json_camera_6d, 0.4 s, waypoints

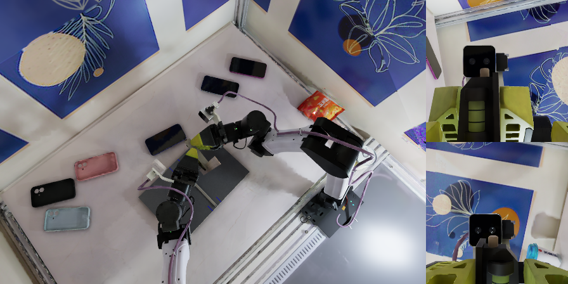R -58 5 811, -93 27 -23, -18 20 96, 26. L -60 33 793, 29 -93 21, 16 -17 -97, 66. Camera 999, 0 -29 -96
{"right": {"position": [-0.058, 0.005, 0.811], "rotation": [-0.310, -0.942, 0.132, -0.185, 0.195, 0.963], "gripper": 0.026}, "left": {"position": [-0.060, 0.033, 0.793], "rotation": [-0.943, -0.316, -0.104, 0.164, -0.171, -0.971], "gripper": 0.066}}

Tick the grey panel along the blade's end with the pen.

{"right": {"position": [-0.058, 0.005, 0.811], "rotation": [-0.304, -0.944, 0.128, -0.190, 0.192, 0.963], "gripper": 0.000}, "left": {"position": [-0.064, 0.032, 0.802], "rotation": [-0.952, -0.290, -0.095, 0.157, -0.201, -0.967], "gripper": 0.066}}
